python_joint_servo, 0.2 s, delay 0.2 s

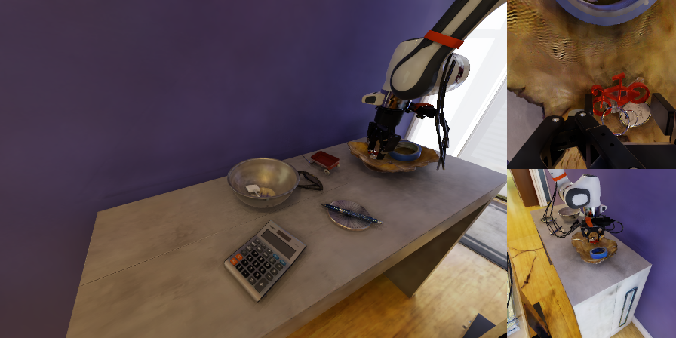R joints 15 34 -11 -124 16 158 -70, 552 20 38, 1 0 -100, -88 48 -1, 58. Camera 221 715 382, 74 -41 -53, -50 -86 -2
arm.servo_j([0.256, 0.594, -0.191, -2.170, 0.275, 2.763, -1.217])
arm.gripper.move(0.058)

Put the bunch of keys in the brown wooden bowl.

arm.servo_j([0.253, 0.599, -0.187, -2.173, 0.281, 2.765, -1.224])
arm.gripper.move(0.073)
